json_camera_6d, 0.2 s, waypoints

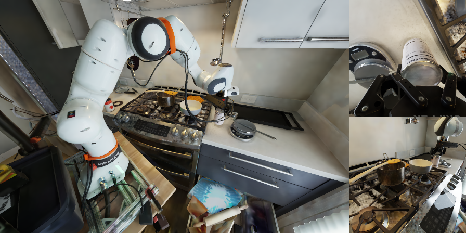R 336 -26 807, 21 71 68, -50 -51 69, 77. Camera 570, -2 -81 -59
{"arm": {"position": [0.336, -0.026, 0.807], "rotation": [-0.838, 0.486, -0.248, -0.503, -0.514, 0.694], "gripper": 0.077}}

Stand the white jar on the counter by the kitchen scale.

{"arm": {"position": [0.343, -0.006, 0.818], "rotation": [-0.847, 0.476, -0.237, -0.484, -0.509, 0.712], "gripper": 0.037}}
